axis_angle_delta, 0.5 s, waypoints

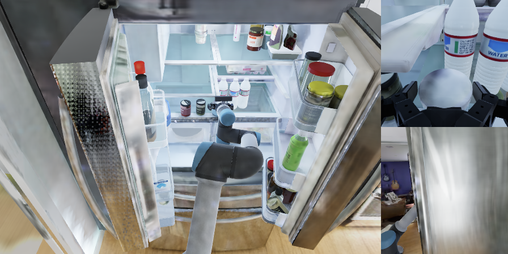R 943 -27 277, 93 4 -36, 4 -100 0, 85. Camera -268 146 1106, 77 0 -64, 0 -100 0

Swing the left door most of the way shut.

position: -7.1 0.1 0.8; rotation: -0.11 -0.20 -0.97 0.4; gripper: 4.5
